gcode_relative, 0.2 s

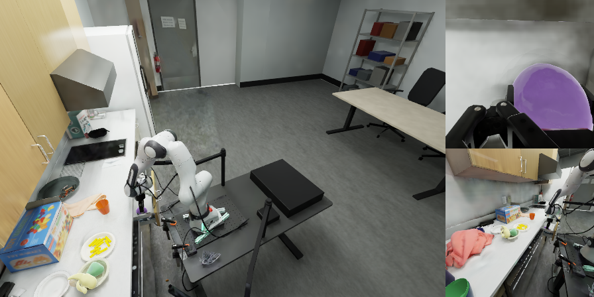R 316 -319 72, 9 21 -97, 17 96 22, 65. Camera 318 881 1377, -40 -71 -58, -87 49 0

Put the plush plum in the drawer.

G91 G1 X-8.9 Y-19.9 Z1.4 A-5.0 B1.2 C-0.9 S25.6
